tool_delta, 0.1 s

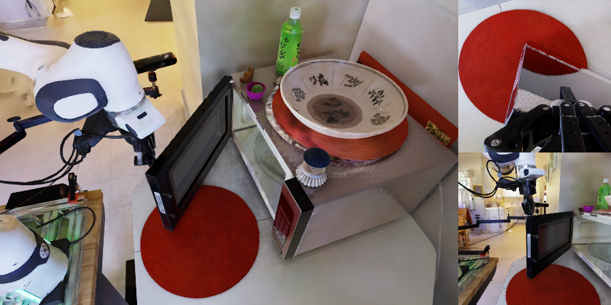R -198 575 477, 8 100 2, -4 -2 100, 0. Camera 851, 0 74 67, 100 0 0

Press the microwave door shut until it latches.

R436472504502492492500
